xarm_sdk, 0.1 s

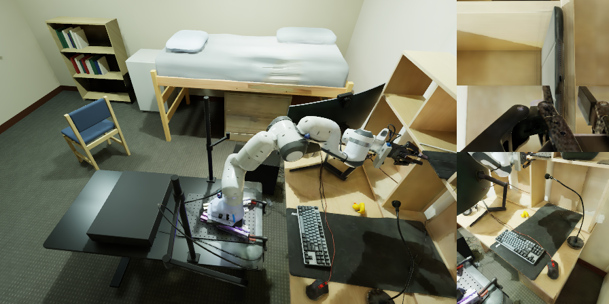R 866 79 495, 89 -46 0, 0 1 -100, 32. Camera 50 -756 1233, -7 73 -68, 99 10 0
arm.set_servo_cartesian([866.3, 78.8, 494.5, -90.0, 0.4, -117.1])
arm.set_gripper_position(306)

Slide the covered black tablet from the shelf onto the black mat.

arm.set_servo_cartesian([876.9, 73.9, 494.5, -90.1, -0.1, -117.2])
arm.set_gripper_position(311)
